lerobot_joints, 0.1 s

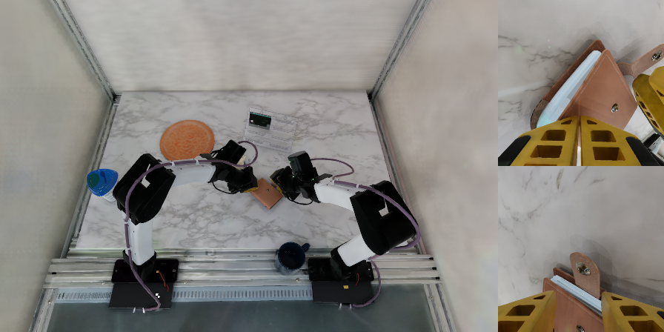R joints 27 87 35 -1 -13 72, 296 -118 34, 42 45 -78, -52 -58 -62, 30. L joints -40 111 65 -14 26 -54, 278 -40 32, 3 -63 -78, 9 -77 63, 0. Camera -173 -10 954, 51 -1 -86, -1 -100 1
{"right_j1.pos": 27.2, "right_j2.pos": 87.2, "right_j3.pos": 35.1, "right_j4.pos": -1.0, "right_j5.pos": -13.3, "right_j6.pos": 72.0, "right_grip.pos": 32, "left_j1.pos": -40.2, "left_j2.pos": 111.1, "left_j3.pos": 64.7, "left_j4.pos": -14.4, "left_j5.pos": 26.4, "left_j6.pos": -53.5, "left_grip.pos": 0}

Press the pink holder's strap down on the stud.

{"right_j1.pos": 24.6, "right_j2.pos": 86.5, "right_j3.pos": 33.3, "right_j4.pos": 2.8, "right_j5.pos": -17.9, "right_j6.pos": 69.9, "right_grip.pos": 32, "left_j1.pos": -40.2, "left_j2.pos": 111.7, "left_j3.pos": 65.1, "left_j4.pos": -13.5, "left_j5.pos": 25.9, "left_j6.pos": -53.5, "left_grip.pos": 0}
